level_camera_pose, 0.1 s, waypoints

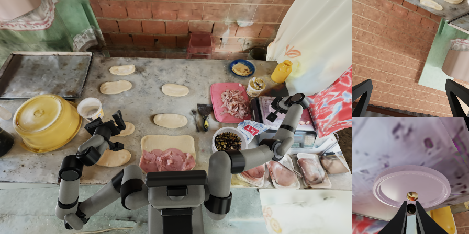R 613 942 619, 30 91 29, -70 1 71, 10. L -260 657 395, -4 34 94, -93 33 -16, 89. Camera 1102, 1 86 51, 100 -1 0
R653735405530591529430501571010 L435664349496534594407533484089

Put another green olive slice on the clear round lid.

R654738405531591528430501571008
